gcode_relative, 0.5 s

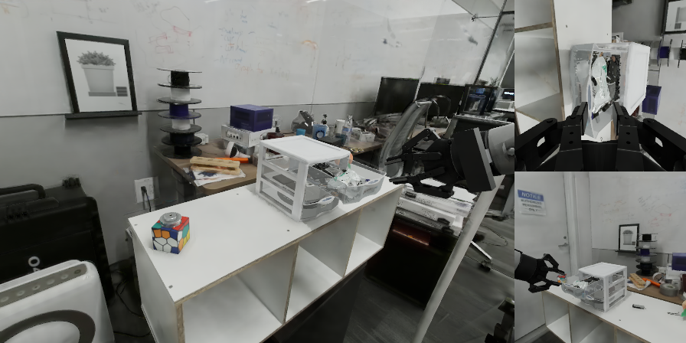R 470 -64 197, 85 -3 -52, 52 -2 85, 30. Camera 288 477 375, 70 -60 -39, -63 -77 7

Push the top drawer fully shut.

G91 G1 X-1.9 Y-0.1 Z-20.8 A-0.2 B-6.0 C0.1 S29.7
